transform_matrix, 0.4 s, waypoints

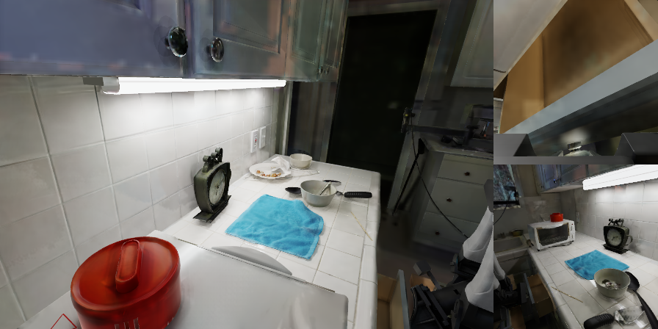R 91 -31 69, 77 36 -53, -15 -71 -69, 28. Camera 275 560 679, 44 -83 -34, -88 -48 3
matrix: 0.623 -0.149 0.768 0.091 -0.607 -0.711 0.355 -0.031 0.493 -0.687 -0.534 0.069; gripper: 0.028

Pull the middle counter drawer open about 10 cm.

matrix: 0.657 -0.163 0.736 0.083 -0.598 -0.707 0.377 -0.034 0.459 -0.688 -0.562 0.068; gripper: 0.000
